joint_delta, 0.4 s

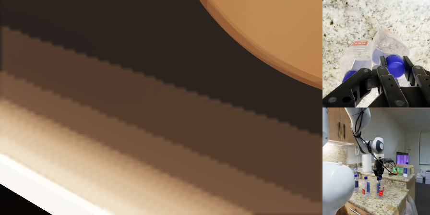R joints 22 -1 -9 -129 0 128 -76, 507 114 169, 0 0 -100, -100 1 0, 30. Camera -23 871 741, 40 -67 -63, -86 -51 0

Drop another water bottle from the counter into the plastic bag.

R478460475509491448455470
